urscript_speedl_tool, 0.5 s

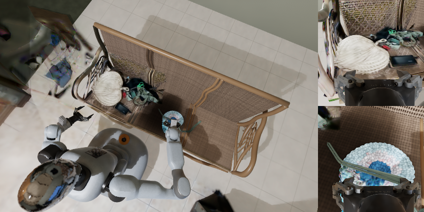R 114 1404 188, 5 90 43, 99 0 -13, 102. L -571 1250 264, 52 59 63, 77 0 -64, 102. Camera 1399, 0 97 23, 100 0 0

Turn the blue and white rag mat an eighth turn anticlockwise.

speedl(in_tool([0.025, 0.000, -0.062, 0.05, 0.01, -0.12]), a=5) # right
rq_move(0) # right
speedl(in_tool([0.000, 0.000, 0.000, 0.00, 0.00, 0.00]), a=5) # left
rq_move(0) # left
